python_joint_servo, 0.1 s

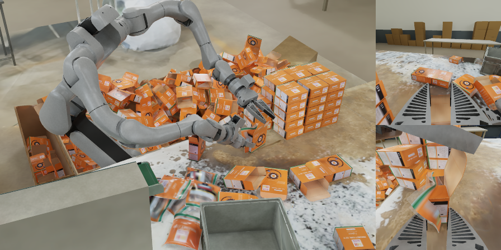R joints -6 -21 -61 -79 38 -36 19, 602 177 51, 34 72 -60, 89 -46 -5, 50. L joints -52 68 149 -102 -87 -29 2, 673 207 180, 81 -49 -33, -51 -86 3, 49. Camera 908 -1462 1270, -28 78 -56, 94 34 0
right.servo_j([-0.102, -0.364, -1.058, -1.385, 0.667, -0.623, 0.338])
right.gripper.move(0.050)
left.servo_j([-0.902, 1.179, 2.594, -1.777, -1.524, -0.502, 0.027])
left.gripper.move(0.049)

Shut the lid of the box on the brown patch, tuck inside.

right.gripper.move(0.047)
left.servo_j([-0.870, 1.175, 2.596, -1.764, -1.514, -0.530, 0.027])
